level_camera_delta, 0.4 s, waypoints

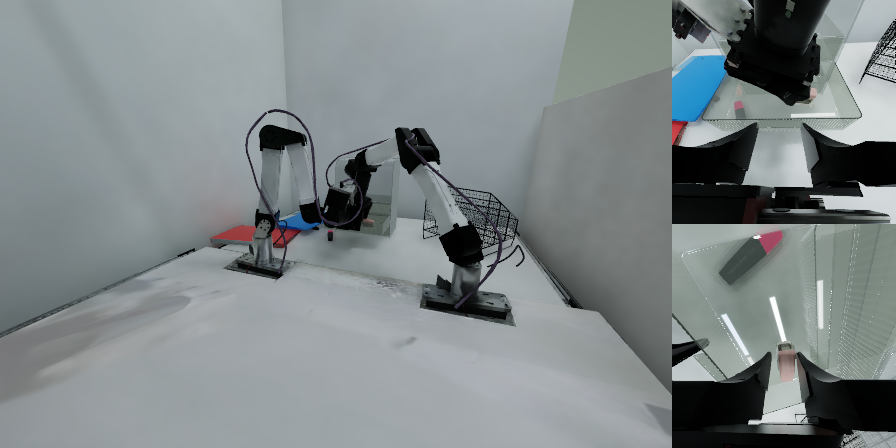R 100 308 1070, -17 93 32, 53 -18 83, 38. L 53 296 997, 38 13 92, 92 2 -38, 66. Camera 399, 0 29 96, 100 0 0

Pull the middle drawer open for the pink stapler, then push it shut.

R520440480500500500499 L500499500500500500488
